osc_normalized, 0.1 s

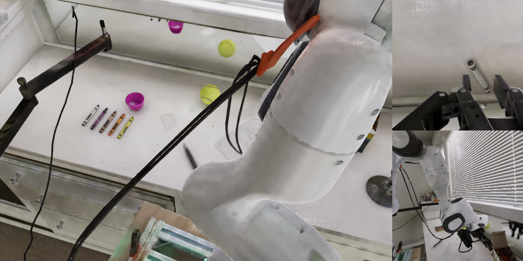R 552 -40 52, 50 4 -87, -6 100 1, 33. Camera -219 -1 846, 56 24 -79, 40 -92 0

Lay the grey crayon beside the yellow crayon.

[0.000, 0.000, 0.000, 0.000, 0.000, 0.000, 0.25]
